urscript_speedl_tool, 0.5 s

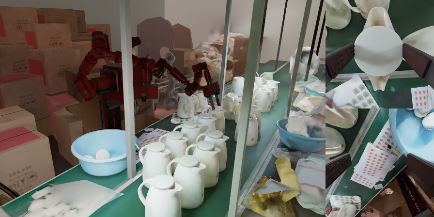R -108 515 1344, 0 100 0, -100 0 -1, 94. L 384 578 1631, 29 93 -22, -62 1 -78, 77. Camera 794, 0 34 94, 100 0 0

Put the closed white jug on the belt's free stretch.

speedl(in_tool([0.000, 0.000, 0.000, 0.00, 0.00, 0.00]), a=5) # right
rq_move(0) # right
speedl(in_tool([0.000, 0.000, 0.000, 0.00, 0.00, 0.00]), a=5) # left
rq_move(143) # left
